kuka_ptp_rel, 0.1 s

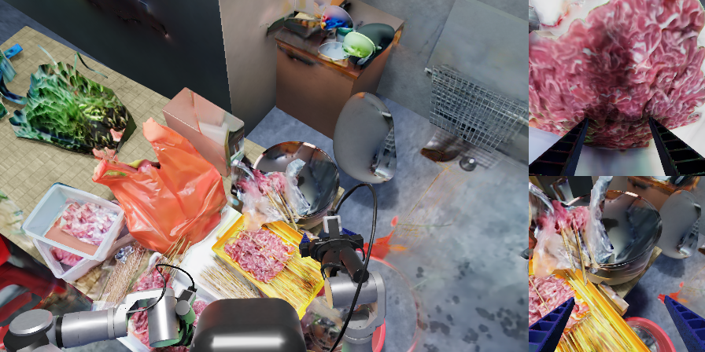R joints -10 -7 -6 -137 -13 88 -92, 433 -224 224, 78 11 -62, 13 -99 -1, 103. L joints -42 62 -69 -131 50 80 30, 192 191 50, 1 0 -100, -36 -93 0, 72. Camera 6 -47 1313, 49 -1 -87, -4 -100 -1

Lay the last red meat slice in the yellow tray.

L: PTP_REL {A1 0.01, A2 -0.08, A3 -0.03, A4 0.15, A5 -0.03, A6 -0.08, A7 0.08}
L: GRIP(66.8)
